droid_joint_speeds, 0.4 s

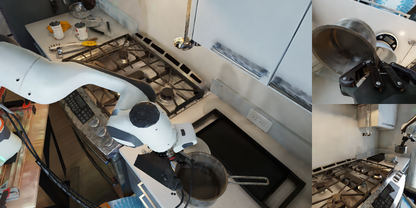R joints -36 37 11 -81 10 136 -76, 727 -337 222, 37 5 -93, -62 75 -21, 10. Camera 556 -677 940, 15 65 -74, 98 -21 1

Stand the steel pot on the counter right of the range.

[-0.03, 0.34, 0.00, 0.25, -0.01, 0.06, -0.13, 1.00]
